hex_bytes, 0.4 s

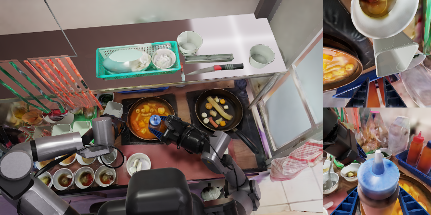R -45 896 334, -81 33 49, 52 0 86, 54. L -227 969 392, -4 83 55, -93 -24 29, 20. Camera 1089, -2 91 41, 100 2 0

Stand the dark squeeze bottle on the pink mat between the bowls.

7016536909AB7A075D909800800800800800800CB1
